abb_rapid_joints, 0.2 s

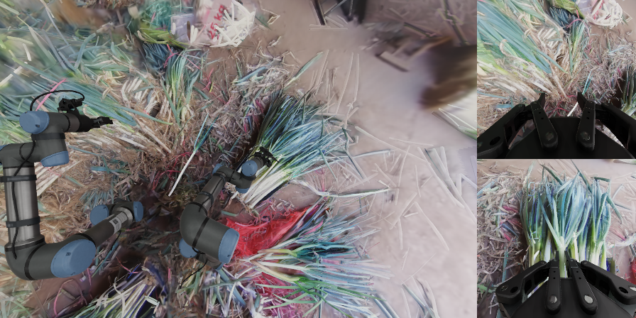R joints -98 -113 -115 -9 77 11, 622 -541 289, 50 -29 -82, -41 -91 7, 13. L joints -67 -71 -97 -80 84 -10, 464 287 624, 38 4 -93, 49 -86 16, 68. Camera 309 -455 1489, 20 7 -98, 29 -96 -1
T_ROB_R: MoveAbsJ [-97.7,-113.1,-115.1,-8.9,77.2,11.0], vmax, fine, tool0;
T_ROB_R: g_MoveTo 12.9;
T_ROB_L: MoveAbsJ [-67.1,-71.2,-97.5,-79.9,84.0,-10.3], vmax, fine, tool0;
T_ROB_L: g_MoveTo 67.5;

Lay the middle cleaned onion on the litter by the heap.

T_ROB_R: MoveAbsJ [-88.5,-107.4,-122.5,-10.7,70.9,14.6], vmax, fine, tool0;
T_ROB_R: g_MoveTo 12.3;
T_ROB_L: g_MoveTo 68.0;
